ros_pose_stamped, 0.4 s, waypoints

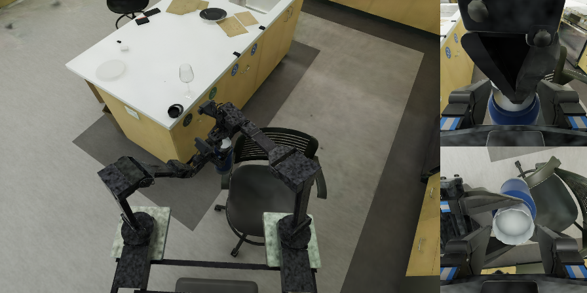R 350 -27 258, 0 5 -100, 73 -68 -3, 68. L 355 -28 236, 73 -67 -17, -67 -74 1, 65. Camera -177 -20 1112, 51 1 -86, 2 -100 0
right_pose: {position: {x: 0.3505, y: -0.0272, z: 0.2580}, orientation: {x: -0.916, y: -0.400, z: -0.010, w: 0.022}}
right_gripper: {position: 0.0681}
left_pose: {position: {x: 0.3549, y: -0.0284, z: 0.2361}, orientation: {x: 0.715, y: -0.274, z: 0.598, w: 0.236}}
left_gripper: {position: 0.0650}

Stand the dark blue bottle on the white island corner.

right_pose: {position: {x: 0.3505, y: -0.0270, z: 0.2597}, orientation: {x: -0.918, y: -0.395, z: -0.009, w: 0.022}}
right_gripper: {position: 0.0663}
left_pose: {position: {x: 0.3548, y: -0.0282, z: 0.2380}, orientation: {x: 0.713, y: -0.276, z: 0.601, w: 0.234}}
left_gripper: {position: 0.0235}
